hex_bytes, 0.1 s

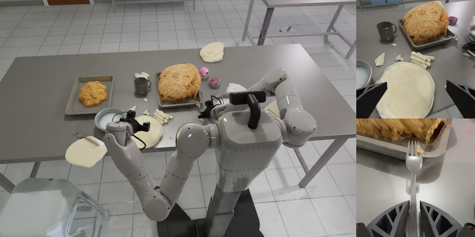R 161 1106 1029, -35 67 66, 88 0 47, 14. L -191 888 770, 21 58 79, 97 -1 -25, 90. Camera 1125, 0 75 67, 100 0 0

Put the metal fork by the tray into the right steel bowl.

8007FB802800800800FFF800800800800800800000
